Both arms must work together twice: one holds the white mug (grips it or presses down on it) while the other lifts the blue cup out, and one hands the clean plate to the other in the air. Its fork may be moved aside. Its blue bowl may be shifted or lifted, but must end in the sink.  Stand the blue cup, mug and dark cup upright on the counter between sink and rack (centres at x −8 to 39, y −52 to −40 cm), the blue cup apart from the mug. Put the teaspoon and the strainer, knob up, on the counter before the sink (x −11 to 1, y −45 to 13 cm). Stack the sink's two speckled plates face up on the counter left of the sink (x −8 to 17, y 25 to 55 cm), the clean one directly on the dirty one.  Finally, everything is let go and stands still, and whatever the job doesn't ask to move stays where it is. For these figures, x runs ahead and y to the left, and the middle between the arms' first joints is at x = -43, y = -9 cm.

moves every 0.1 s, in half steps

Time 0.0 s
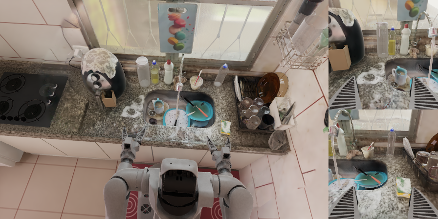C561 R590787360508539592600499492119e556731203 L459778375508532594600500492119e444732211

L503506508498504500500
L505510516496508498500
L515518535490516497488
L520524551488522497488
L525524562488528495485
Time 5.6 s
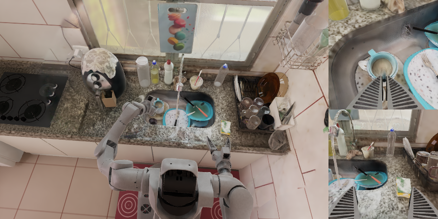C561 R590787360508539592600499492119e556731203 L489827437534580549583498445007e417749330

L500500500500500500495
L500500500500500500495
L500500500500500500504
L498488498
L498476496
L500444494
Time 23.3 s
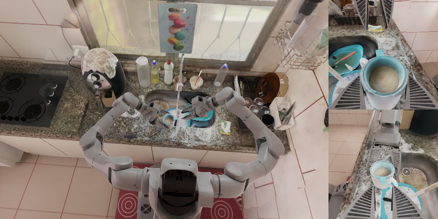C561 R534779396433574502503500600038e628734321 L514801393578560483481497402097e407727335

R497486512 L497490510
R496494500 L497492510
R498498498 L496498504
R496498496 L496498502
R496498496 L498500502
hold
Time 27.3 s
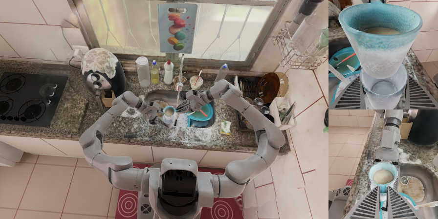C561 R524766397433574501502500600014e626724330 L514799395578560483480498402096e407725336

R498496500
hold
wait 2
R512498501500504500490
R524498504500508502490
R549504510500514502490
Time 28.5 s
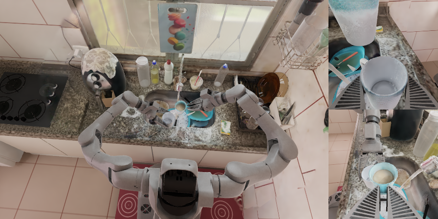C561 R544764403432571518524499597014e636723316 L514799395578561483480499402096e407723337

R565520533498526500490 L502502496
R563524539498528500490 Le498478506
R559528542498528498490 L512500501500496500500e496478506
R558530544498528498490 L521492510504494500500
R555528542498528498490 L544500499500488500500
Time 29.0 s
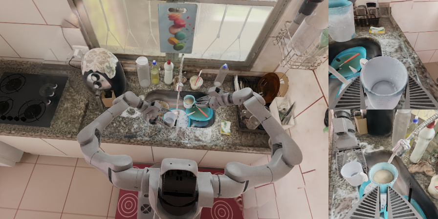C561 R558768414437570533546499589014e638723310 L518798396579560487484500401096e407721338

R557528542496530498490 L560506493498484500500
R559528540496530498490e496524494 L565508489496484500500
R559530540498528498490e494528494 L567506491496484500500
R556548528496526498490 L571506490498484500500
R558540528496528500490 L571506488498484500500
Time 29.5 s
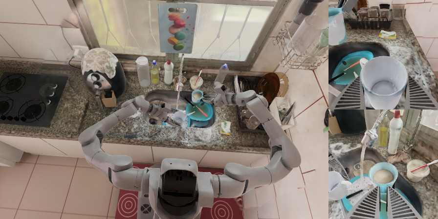C561 R572772425448570548567499575014e638726308 L534798397580560500500500400096e408723338

R564534527498528500490 L569506489496484500500
R566536525498528498490 L571504490496484500500
R568534521498528500490e497528482 L572502494498482500500
R568534517500528500490e494532480 L572502494498482500500e535544511
R563554507496526500490 L566502493496484500500e539546511
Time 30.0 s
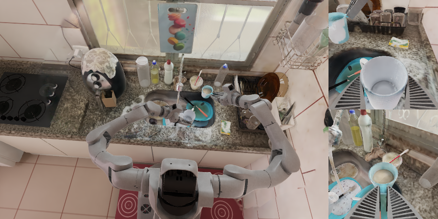C561 R589776433461569561583498556014e638730304 L550796400579560514517500401096e414730341

R561552507496526500490 L563508489496484500500
R565538515498528502490 L554506492496486500500
R564536517500526502490 L548502492498490500500
R564534519500526500490e484540495 L540502493498492502500
R562532517500526500490e478544500 L533504491498494500500
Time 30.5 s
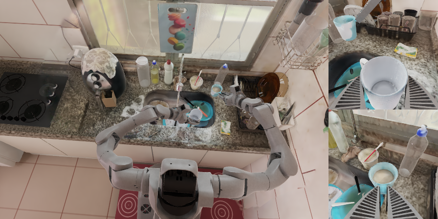C561 R606781439476567570594499534014e637736302 L561795401576560523529499404096e423738344

R561548511498526500490 L527504492498494500500
R563544513498528502490 L523506492
R562534517500528502490 L521506490498496502500
R560530519500526502490 L518508495
R550538524500520502490 L517506493498498500500
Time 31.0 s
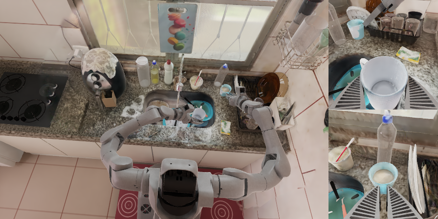C561 R622789444492567574599500511014e632743303 L566794402575560526533499406096e427741345

R545542531500518502490 L517508493498496500500
R531546536500510500490 L513510493
R517546537 L515510491498498502500
R508536525 L511510493
R505526514 L511508491
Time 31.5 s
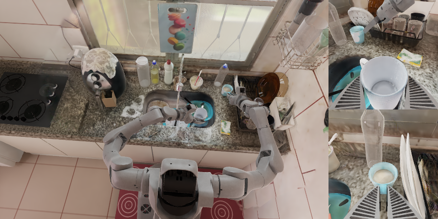C561 R628799450495567574600501505014e628747307 L569794403575560528536499407096e430743345

R504518504 L505510492
R502510500 L503510492
R502506498500500498519 L501510492
R502506498500500498519 L501510492
R502508498500500498517 L501510492
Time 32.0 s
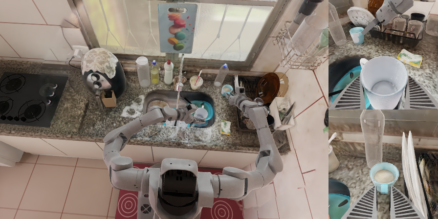C561 R627800451495567574600501506029e628747307 L569794402575560528536499407096e431743345

R504506498 L501510492
R504506498 L500506496
R504504500
hold
R502494494
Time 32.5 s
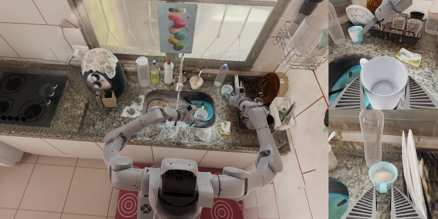C561 R628800451496567575600500505031e628747306 L569795402574561528536499407096e431743345

R499486488
R498468474
R497460466
R500472472e509496485
R498478480e502500496
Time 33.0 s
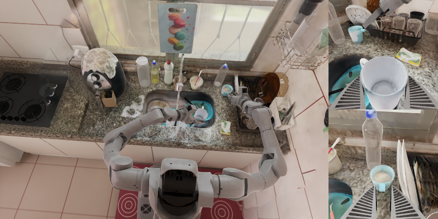C561 R629792446496566575600500505031e630745303 L569795402574561528536499407096e431743345

R495478486
R495476490
R495478492
R498480494
R496482494
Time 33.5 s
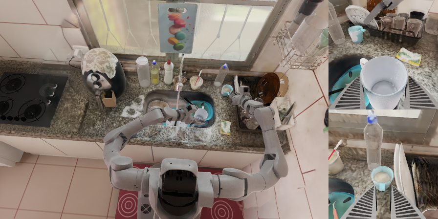C561 R629788444497567574600500505031e631745303 L569795402574561528536499407096e431743346

R496486496 Le496490504
R496490496 Le496490504
R494488496 L500496506
R494486496
R496484498e510484499
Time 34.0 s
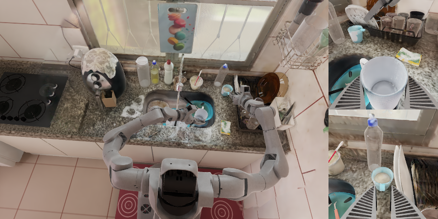C561 R629786443496567574600500505031e632744303 L569795402574561527536498407096e431742346

R496486498e512482497
R498488500
R496494500
R492498501
R492498501
R492498501
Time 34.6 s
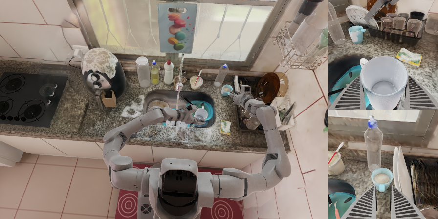C561 R629784443497567574600500505031e633742303 L570795402574561528536499407096e431742346

R494496500
hold
hold
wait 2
R499496488498502500500
R500494476498506500500
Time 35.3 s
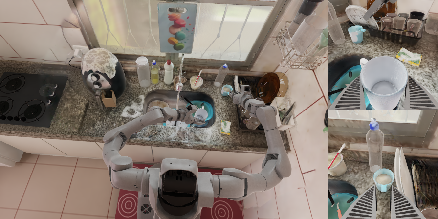C561 R628782442496567575600501504031e633742302 L570795402574561528536499407096e431742346

R504492454496510498500
R501494434494510498500
R500496426492510499500
R502502424490512499500e517488455
R502500426492512499500e518484452 L511500507500496500500
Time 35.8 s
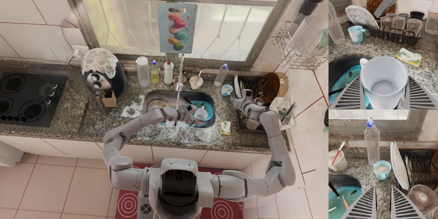C561 R627777427503569572600501494031e636741294 L570795402574561528537499407096e432742347

R509490431494512496500 L521500514500494500500
R500500428494508498500 L542500523500492500500
R498500428496506498500 L555500534500490500500
R492516422496500500500e503504432 L565498535500488500500
R488520421e500508424 L565496539500488500500
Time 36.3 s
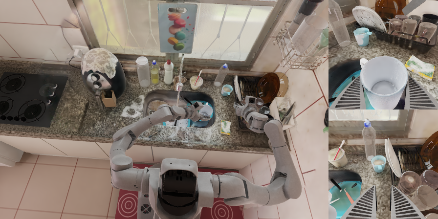C561 R627772411507569572599501489031e637741281 L580796411571561535545499411096e444744350

R484532419498492502500 L565496535500490498500
R480534423502486502500 L563496539502488500500
R482538425504482502500e467544410 L565496539502488500500
R478536427506480504500e466530400 L569494537500490498500
R478544423504480504500 L567492539500488498500
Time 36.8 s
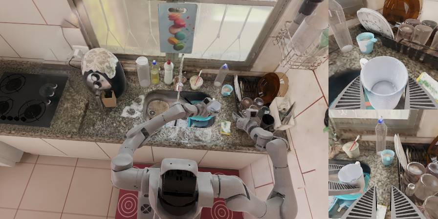C561 R622776395495564576600502504031e631749261 L595797421567561542555498416096e463743353

R480542425502480504500 L565492539502488500500
R483534439502484504500e474484398 L567492537502488500500
R488528449504486504500e482470403 L567492539502488500500
R493526456504488500500 L567498537502490500500
R495522462502492500500 L565504535500492498500
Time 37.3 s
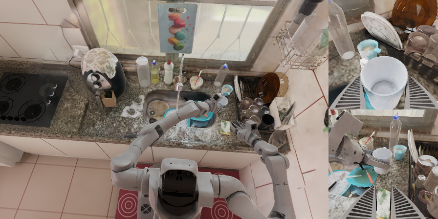C561 R617782383482561578598504519031e624748241 L610798431561561550564499423096e482735353

R500514472502494500500 L554516530
R502510476502494500500 L544528527
R504508480502496500500 L527530516
R507508483502496500500 L514520505
R507508483 L508510499
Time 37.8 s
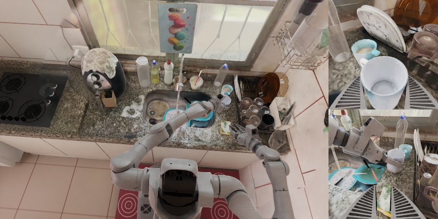C561 R615783379477558578597505525031e621746233 L617804436562561550565498424096e495726351

R507508483502498498500 L504504498
R505506486502496498500 L500504496500500502524
R505506488 L500504496500500502524
R509506489502500498500 L495494492500500502515e487498509
R509504489502498498500 L491486487e473506514
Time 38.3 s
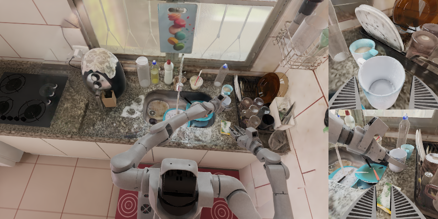C561 R614784376474557578596505528031e619745229 L617803435561561551565498424118e494726352

R508504493 L475458490
R510506497 L471450482
R510504497 L475464482
R510504497 L481472485
R510504497 L485472489
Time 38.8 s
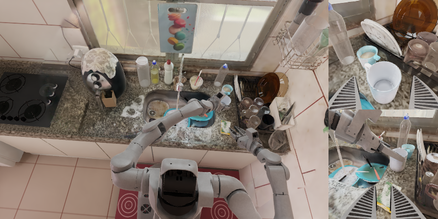C561 R615784375474557578596504529031e619744229 L612792432561561551565499424119e484730355

R506502500 L489472489
R504500500 L491478491
L493484492
L494488494
L496494494
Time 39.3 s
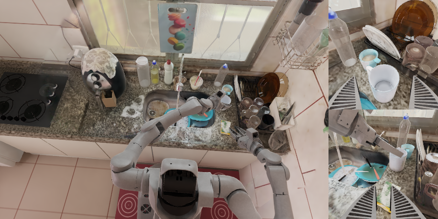C561 R615784375474557578596504528031e619744229 L611787431561561551565499424119e482730356

L496494494e492492507
L496494494e492490507
L494486504
L498488500
L498490496
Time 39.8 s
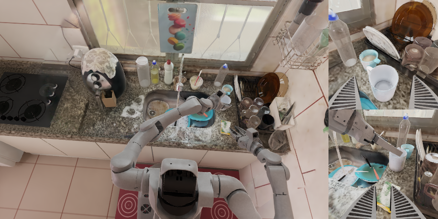C561 R615784375475557578596504528031e619744229 L610785430561561551565499424119e481729357

L498492498
L498496498
hold
hold
hold
hold
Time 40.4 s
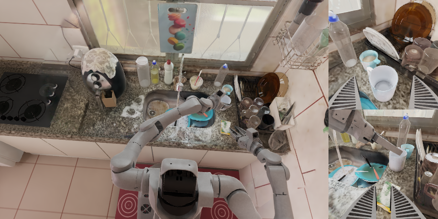C561 R615784375475557578596504528031e619744229 L610784430561561551565499424119e480729357

hold
hold
L486502497
L473504492500500498500
L451508486498502496494
L434512481498502496494
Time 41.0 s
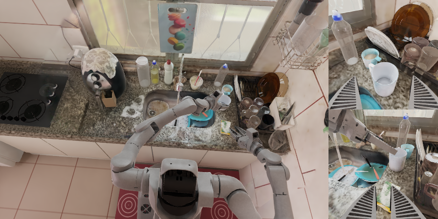C561 R615784375475557578596504528031e618744229 L604784427563560550564497423114e473734356

L422516482498500496488
L424518478498500496491
R488502503 L424518478498502498488
R475504508 L426518478498502498493
R447508512498498502500 L426516480498500496490
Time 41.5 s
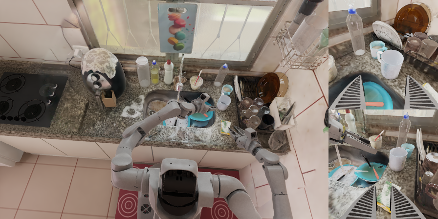C561 R613786376476558578596503528031e618745229 L586785423566558549563493423094e454743352

R429506518498496504500 L426516478496500496494
R423504520500494504500 L426518476496502496490
R423504522500494504500 L426518476498502496494
R421504522500494504500 L426516478498502496490
R423502522500494504500 L428514478496502496494
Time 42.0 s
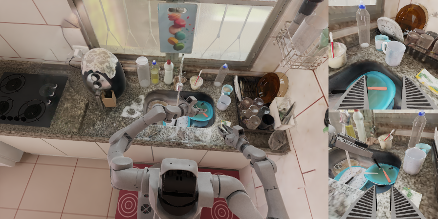C561 R596788380472558576595505531031e619749235 L568787417569556546561489422077e435746344

R423502520500494504500 L426514480498500496490
R425504520 L428514478498500496493
R423504522500496502500 L428516476496502496490
R423502522500494502500 L428516478496502496494
R425500522500494502500 L426516478498500496490e437494443
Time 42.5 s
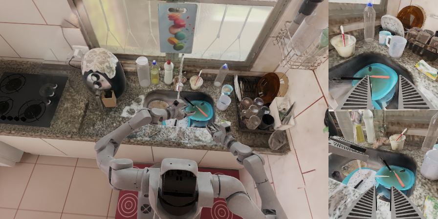C561 R578791385469559575594507533031e619755244 L550788412572554544560485421060e418744334

R425500522 L426514476498500496493e439492441
R425500522500494502500 L428520474498502496490
R428498524500494504500 L428520476498502496494
R430500524 L426518478498500498490
R430502524500496502500 L424518478498500500494
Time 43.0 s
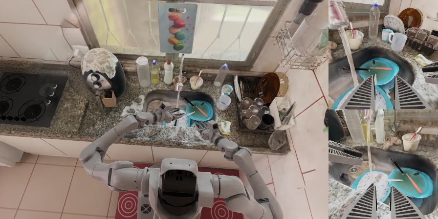C561 R560794389466559573593509536031e618761255 L533790407574552543558482421043e403738320

R428498524500494502500 L426518480498504502489
R432498525 L427518486500504504492
R432502527500496502500 L424518500507504508495e471460464
R432504527 L422520506509506513500e478462470
R434506531500496500500 L427522516512510519500
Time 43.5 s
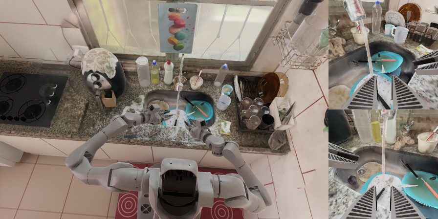C561 R543797394463560571591510539031e613768269 L515792406573554541555489417033e395728311

R434510531500494500500 L430518528516512523500
R439512537498494498500 L433512537518510527500
R445518538 L433508541520510529500e496484502
R443520539498496496500e475508568 L433506543520512529500e498492500
R447526538498496494500e479502570 L437510539520512527500
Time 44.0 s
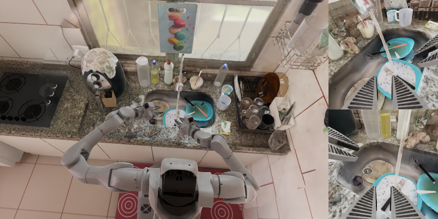C561 R528805401462564567590508543031e604773284 L498795415564563544545515412033e393721312

R449522546498496496500 L437510539520512525500
R449524544496496496500 L435506539520512527500
R449528542496496494500 L433506541520512527500e500498498
R447528542497494492500 L435504541520512527500e500506496
R447530540498494494500e467492563 L441516535518512527500
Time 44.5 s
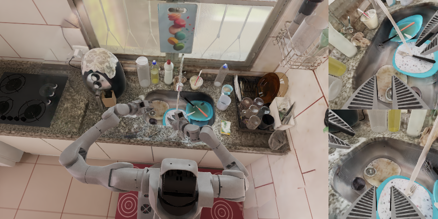C561 R515814410463569563588505547031e594774298 L482798425553569549529540413033e393718311

R447530540496496494500e469488561 L441514535518514527500
R451526544496496494500 L437506539520514527500
R447524544496496494500 L435504541520512527500e500508494
R447528542498496494500 L435508537520512527500e499516492
R443530539496494494500 L442518531518512525500
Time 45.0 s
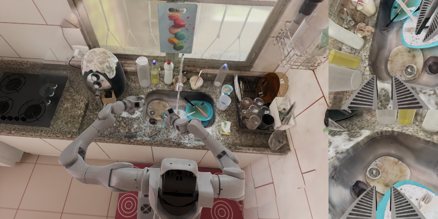C561 R503824418465574558587502550031e584771311 L466799435542571557507560420033e393718311

R445528538496494496496 L440518531518512527500
R449522538498496496500 L442512533516512525500
R464512527 L460504523511508517500e502520494
R470508522498498498500 L469502518509506513500e501528492
R471514520498498496500e480480532 L477520508507506510500
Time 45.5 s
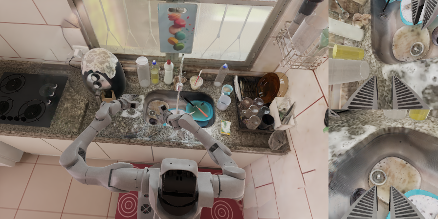C561 R494830424467577554585500552027e575767320 L455800441535570563490569428033e393720310

R471512518 L477514510507506510500
R477504518500498500500 L477506510505504510500
R481506512 L481508508505504510500e504522494
R489502511 L489504507504502506500e503528492
R489502507498498500500 L498514496
